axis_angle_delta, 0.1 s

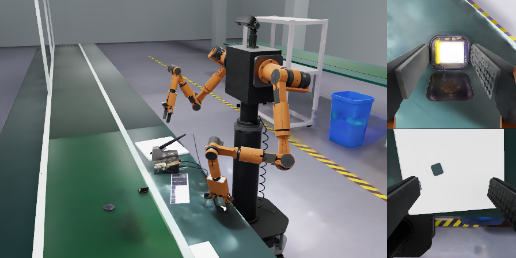R 378 -399 186, 25 2 -97, -1 -100 -2, 72. L 338 408 17, -27 -21 -94, -63 78 1, 49. Camera 938 1681 912, -32 -88 -34, -94 34 0

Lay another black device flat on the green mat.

right position: -0.2 0.1 -0.1; rotation: 0.64 0.65 0.41 0.1
left rotation: 0.41 0.27 -0.87 0.1; gripper: 4.0
